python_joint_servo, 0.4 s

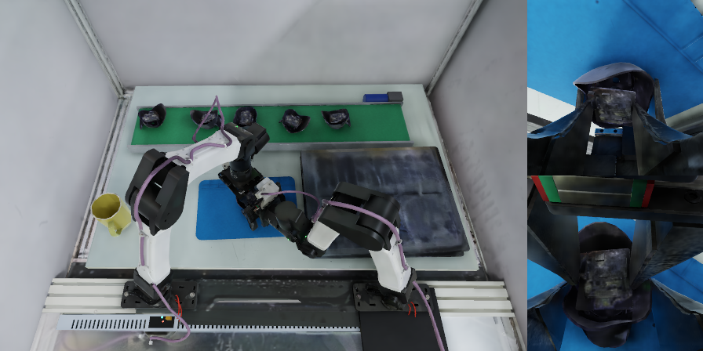R joints 59 118 34 68 15 3, 268 62 28, 70 67 -25, 70 -72 1, 76. L joints -36 115 85 -63 -1 -77, 271 72 59, -1 2 -100, 66 -75 -3, 39. Camera -173 9 950, 50 2 -86, 1 -100 -2
right.servo_j([1.030, 2.054, 0.601, 1.186, 0.257, 0.058])
right.gripper.move(0.076)
left.servo_j([-0.622, 1.999, 1.489, -1.104, -0.018, -1.339])
left.gripper.move(0.039)

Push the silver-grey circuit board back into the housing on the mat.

right.gripper.move(0.062)
left.servo_j([-0.625, 2.013, 1.491, -1.102, -0.006, -1.345])
left.gripper.move(0.028)
